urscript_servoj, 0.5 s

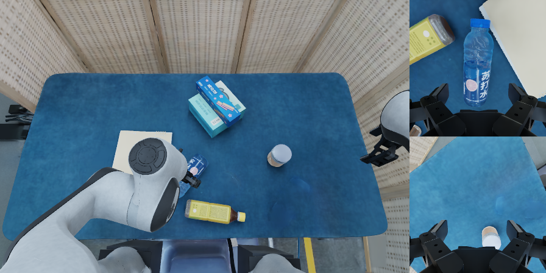R joints -15 -21 -13 -142 -5 122 50, 375 -451 278, 0 0 -100, -87 49 0, 85. L joints -11 -24 -25 -170 -26 156 154, 305 72 139, 13 -10 -99, 52 85 -2, 85. Camera 154 5 838, 37 0 -93, 5 -100 2
servoj([-0.2592, -0.3651, -0.2235, -2.4831, -0.0940, 2.1277, 0.8736]) # right
rq_move(0) # right
servoj([-0.2006, -0.4145, -0.4301, -2.9724, -0.4486, 2.7213, 2.6944]) # left
rq_move(0) # left

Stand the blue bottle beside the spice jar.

servoj([-0.2627, -0.3595, -0.3807, -3.0152, -0.4204, 2.8273, 2.7368]) # left
rq_move(1) # left
